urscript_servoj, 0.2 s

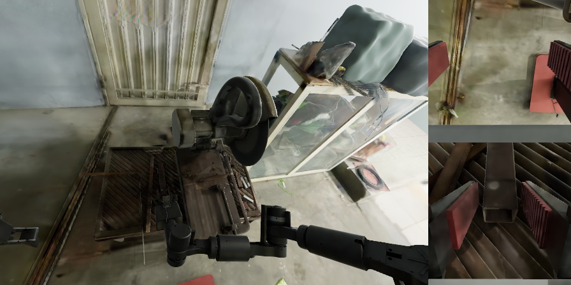R joints -46 108 44 -63 -28 77 81, 538 51 23, 82 1 -57, 2 -100 0, 40. L joints 50 71 -95 -113 -48 142 -51, 374 469 178, 0 1 -100, 2 -100 -1, 86. Camera 185 111 864, 56 -35 -75, -26 -93 25
servoj([-0.7986, 1.8803, 0.7683, -1.0985, -0.4933, 1.3376, 1.4210]) # right
rq_move(135) # right
servoj([0.8793, 1.2366, -1.6519, -1.9685, -0.8421, 2.4811, -0.8839]) # left
rq_move(0) # left

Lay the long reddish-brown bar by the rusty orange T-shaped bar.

rq_move(114) # right
